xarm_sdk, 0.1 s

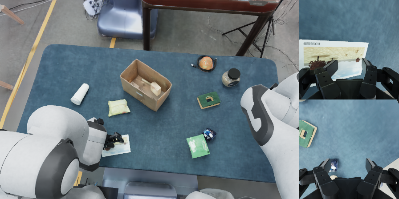R 396 -434 240, 0 1 -100, -64 -77 -1, 70. L 275 164 26, 8 -50 -86, 39 -78 49, 50. Camera 66 -10 1087, 40 3 -92, 10 -100 1
right.set_servo_cartesian([395.6, -433.6, 239.9, -179.7, 0.3, -39.8])
right.set_gripper_position(701)
left.set_servo_cartesian([275.2, 163.6, 26.3, 150.5, 7.3, 22.3])
left.set_gripper_position(499)

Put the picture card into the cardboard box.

right.set_servo_cartesian([395.7, -433.6, 239.9, -179.6, 0.4, -39.8])
right.set_gripper_position(702)
left.set_servo_cartesian([264.1, 193.9, 27.4, 150.2, 7.3, 22.2])
left.set_gripper_position(503)
